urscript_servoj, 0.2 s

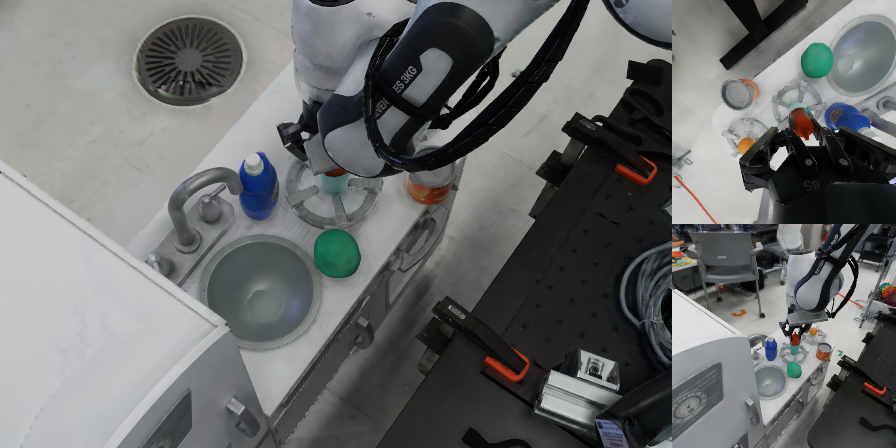R joints -6 63 4 -98 -14 161 40, 611 -1 103, 1 0 -100, 51 86 0, 35. Camera 277 413 1077, 25 -31 -92, -78 -62 0
servoj([-0.1033, 1.1048, 0.0756, -1.7085, -0.2515, 2.8079, 0.7029])
rq_move(153)

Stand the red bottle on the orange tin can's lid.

servoj([-0.1224, 0.9043, 0.0962, -1.8708, -0.2378, 2.7633, 0.6956])
rq_move(255)
